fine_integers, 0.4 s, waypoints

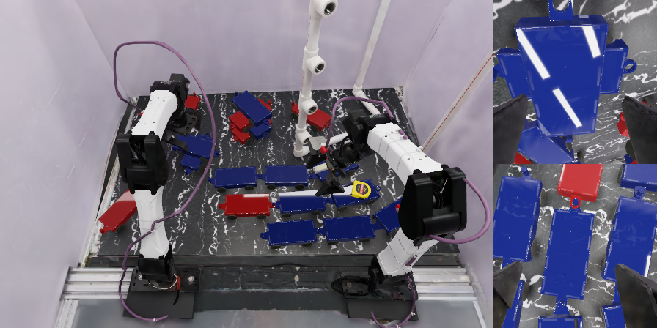R 263 -125 166, -20 82 -54, 97 23 -1, 91. L 455 279 106, 14 16 -98, 94 -33 9, 92. Camera -175 15 939, 53 6 -84, 4 -100 -5
26292,-12508,16559,-13973,-17560,-7469,9111,45456,27920,10625,-24985,-17971,-3290,9172

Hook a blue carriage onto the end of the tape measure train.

26285,-12496,16572,-13968,-17552,-7472,9164,44965,27971,7320,-24649,-17696,-2167,9180
